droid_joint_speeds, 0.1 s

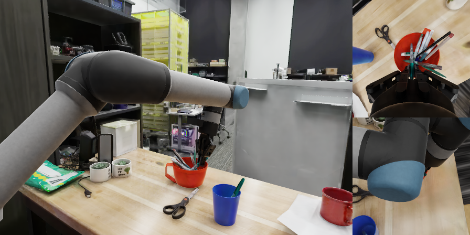R joints -192 -43 51 -82 -91 204, 734 -23 90, -29 5 -96, 57 81 -13, 11. Camera -40 -407 426, 82 54 -19, 55 -84 2

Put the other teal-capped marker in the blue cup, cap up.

[0.00, -0.09, 0.03, -0.13, -0.06, 0.00, 1.00]
